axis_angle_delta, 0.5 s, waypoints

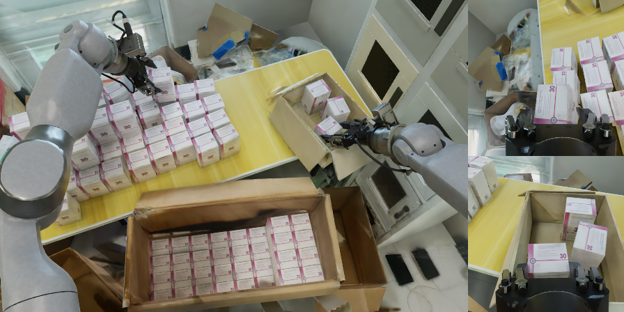R 661 -298 86, 57 40 -71, 57 -82 0, 60. L 805 190 171, 38 -34 -86, -92 -22 -32, 72. Camera 119 8 997, 46 -2 -89, -5 -100 0

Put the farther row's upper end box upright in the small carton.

right position: 0.2 -0.1 -0.2; rotation: -0.69 0.57 -0.45 1.1; gripper: 7.0
left position: 0.1 0.2 -0.1; rotation: -0.16 -0.70 0.69 0.4; gripper: 3.8
